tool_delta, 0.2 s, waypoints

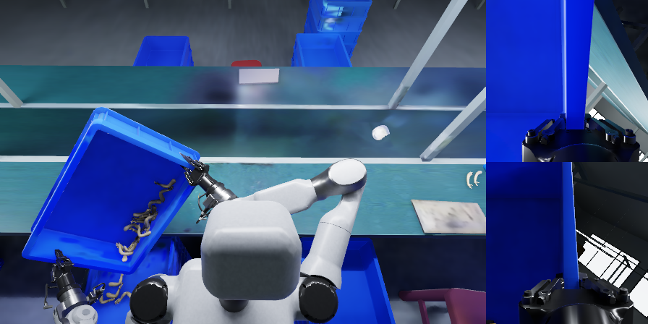R -221 751 541, -71 -10 70, 58 -65 49, 16. L -692 976 279, -62 5 78, -58 65 -50, 16. Camera 1165, 0 82 57, 100 0 0

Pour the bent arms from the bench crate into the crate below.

R515496498498506497484 L493504495502494498484
